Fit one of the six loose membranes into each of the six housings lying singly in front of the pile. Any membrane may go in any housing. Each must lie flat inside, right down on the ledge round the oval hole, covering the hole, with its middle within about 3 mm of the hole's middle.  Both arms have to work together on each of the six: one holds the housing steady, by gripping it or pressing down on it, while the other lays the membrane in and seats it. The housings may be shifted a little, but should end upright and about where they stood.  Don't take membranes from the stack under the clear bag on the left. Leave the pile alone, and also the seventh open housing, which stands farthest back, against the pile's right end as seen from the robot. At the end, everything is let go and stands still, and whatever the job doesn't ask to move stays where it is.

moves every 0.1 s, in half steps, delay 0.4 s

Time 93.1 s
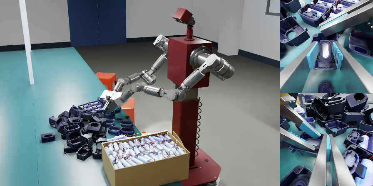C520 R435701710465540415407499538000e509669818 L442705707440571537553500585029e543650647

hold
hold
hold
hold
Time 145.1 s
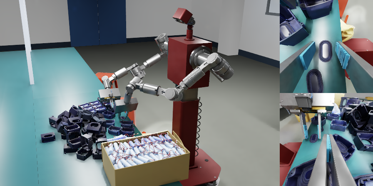C520 R451697710525541412404500472000e488651803 L467709703481582553595500533043e540644636

R500502500 L500502500500500500493
L501502498500500500493
L501502496
R505502491 L499488496
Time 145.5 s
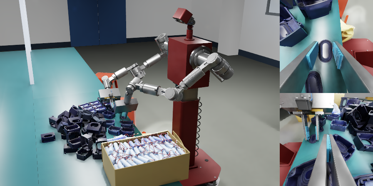C520 R451697710525540412404499472000e488651803 L467710704481582554595500532030e539644636

R510504482 L499476497
R512504479 L500472500
R507504487 L500482500
R507502487 L500482500
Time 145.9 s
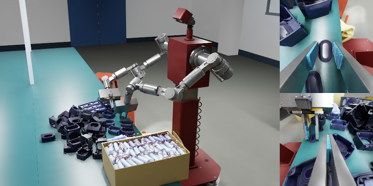C520 R451697710525541412404499473000e488651803 L467709703481582554595500532030e539643635

R509502482 L500476500
R510502478 L500474500
R509502475 L503480492500494500490
R509500474 L503482486500488500490
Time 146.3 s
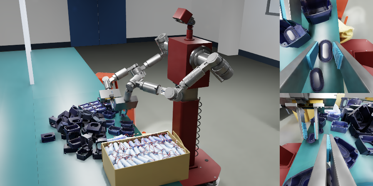C520 R452697706524540412404499473000e489652802 L467705703481582554595500533030e539642634

R509500482 L502490488500492500490
R506500483 L503496484500486500490
R506498477 L505498474500476500490
R505498480 L506500477498480499490
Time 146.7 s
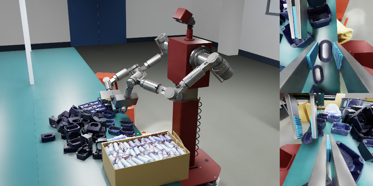C520 R454697701524540412404499473000e489652800 L467699702479582554593500536030e539642631

R505500480 L506500477498480499490
R508500477 L506500472500474500490e529540495
R509500480 L505502474499478502490e528540504
R507500481 L504502476500478500490
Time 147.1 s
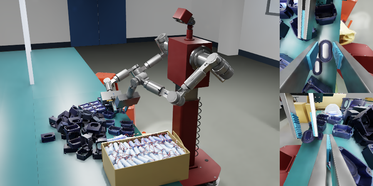C520 R456697697525540412404499473000e490652798 L467698698473582550588500548030e542647627

R508500477 L505500474500474500490
R510502478 L505500474500478500490
R507500479 L507502475500478500490
R508500477 L506500472500474500504e526532516
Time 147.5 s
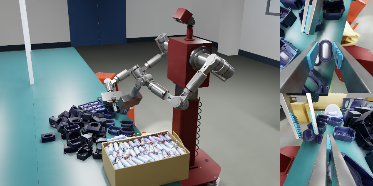C520 R457697693525540412404499473000e490652795 L469698693465582545579500562029e547653625

R507500479 L506500477498478499500e522528521
R507500479 L505500479500478500490
R509500475 L505498474499474502490
R510500478 L507500475500478500490
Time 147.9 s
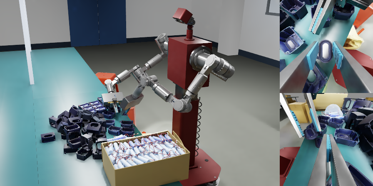C520 R459698689525540412404499473000e491652792 L469697688457582538566500575029e551657625

R510498478 L506498477500476500490
R509500475 L506496472500472500504
R507500481 L505498480498480499490
R509500482 L505500480498480499493e513514524
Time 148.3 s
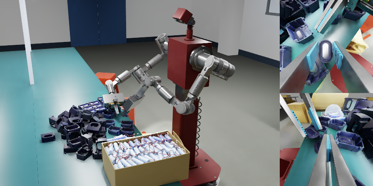C520 R460698684525540412404500473000e492651788 L470697683451582529551500586029e556662628

R507500479 L504500476500476500494e517516525
R507500479 L504500476502476501493
R507500479 L505500479500480500490
R509500482 L505500479500482500490
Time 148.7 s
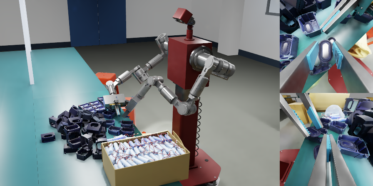C520 R462697680525540412404500473000e493651784 L472696677446582520536501593029e558665630

R509498482 L504500482500484500504
R505500487 L503500486500486500490
R505500487 L503504491500490500493
R505500487 L503508492498494499494
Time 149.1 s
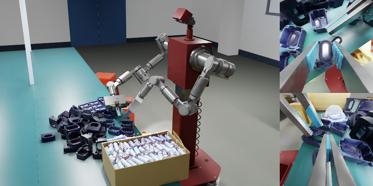C520 R463698676525540412404500473000e494650780 L472696672444582511519500598029e560667634

R507500487 L502508494500496500493
R506500489 L499506496
R503500491 L499506496500496500490
R503500491 L501504496
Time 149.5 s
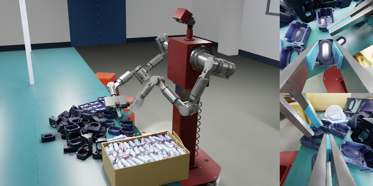C520 R464698673524540412404500473000e495649777 L473696670443582506511500599029e561668635

R502500494 L501504498500498500504
R504500495 L499504497
R504500495 L501504498500500500490
R504502495 L501504498
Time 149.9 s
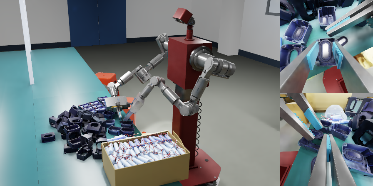C520 R465698671524541412404499473000e496648774 L473698669443582505508500600029e562669635

R504502495e507490481 L499504497500500500504
R504502495e506490483 L499504497
R502500494 L500504500500500500490
R502502494 L500504500
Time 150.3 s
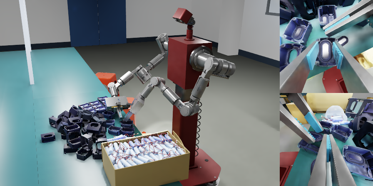C520 R466698670525540412404499473000e497647772 L473698669443582504508500600029e563669636

R504502495 L501504498500500500504
R504502495 L501504498
R501502496e492492499 L500504500500500500490
R501504498e490490499
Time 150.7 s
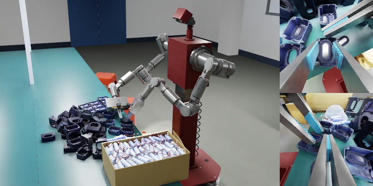C520 R466698669524541412404500473000e498646770 L473699669443582504508500600029e563669635

R498504499 L501502498500500500504
R499504497e488486498
R499504496e485486499 L500502500498500499490
R501504498e484488503
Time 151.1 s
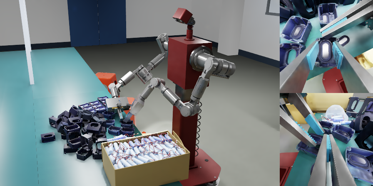C520 R467699668524540412404500473000e499645768 L473700669443582505508500600029e563669635

Re483490505 L500500500500500500504
Re487492506 L500500500500500500490
Re490494505 L500500500500500500493
L500500500500500500494
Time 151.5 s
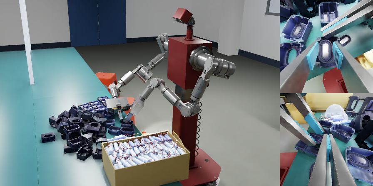C520 R467699668524540412404499473000e498644768 L473700668443582504507500600029e563669635

L500500500500500500493
hold
hold
hold
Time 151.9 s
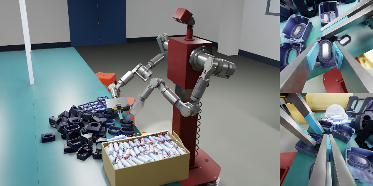C520 R467699668524540412404499473000e497643768 L473700668443582504507500600029e563669635

hold
hold
hold
hold
